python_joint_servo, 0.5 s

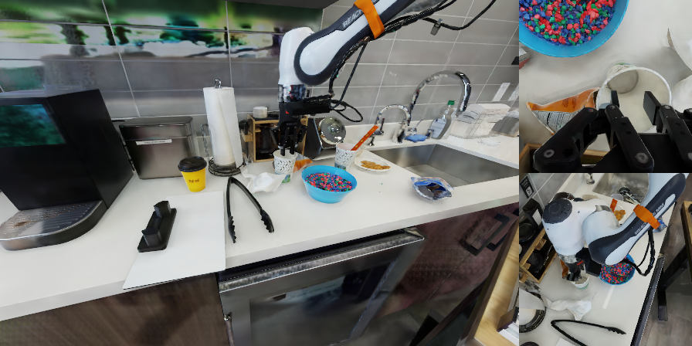R joints 13 36 11 -93 -8 129 35, 633 264 123, -3 0 -100, 16 99 0, 36. Camera 186 667 370, 74 -47 -49, -54 -84 0
arm.servo_j([0.232, 0.635, 0.189, -1.621, -0.134, 2.243, 0.612])
arm.gripper.move(0.036)

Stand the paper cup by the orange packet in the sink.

arm.servo_j([0.247, 0.689, 0.175, -1.602, -0.150, 2.294, 0.625])
arm.gripper.move(0.050)
